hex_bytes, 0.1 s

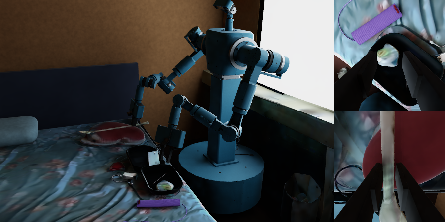R -218 810 1975, -20 98 -1, -39 -7 92, 16. L -10 768 1421, -23 91 -34, -84 -1 54, 33. Camera 951, 0 34 94, 100 0 0

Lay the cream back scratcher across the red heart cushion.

7F290C81D7D080B8BEFBD80080080080080080085A
